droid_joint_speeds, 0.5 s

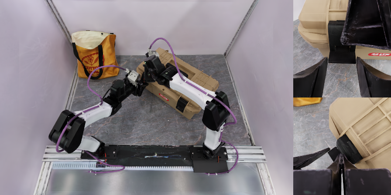R joints 43 107 97 -30 12 30, 381 45 210, 67 39 -63, 26 -92 -29, 0. L joints -30 80 38 31 9 2, 357 71 181, 77 -61 -19, -62 -78 0, 50. Camera -166 9 954, 49 3 -87, 1 -100 -3

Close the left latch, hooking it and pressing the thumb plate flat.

[0.00, 0.00, -0.02, 0.01, -0.02, -0.01, 1.00, 0.00, 0.00, 0.00, -0.01, 0.00, 0.00, 0.47]
